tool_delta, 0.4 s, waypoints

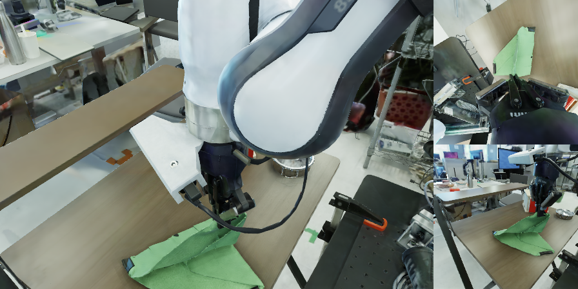R 7 398 348, 1 100 -2, -51 2 86, 9. Camera 528, 0 60 80, 100 0 0

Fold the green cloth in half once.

R494463546497500499491
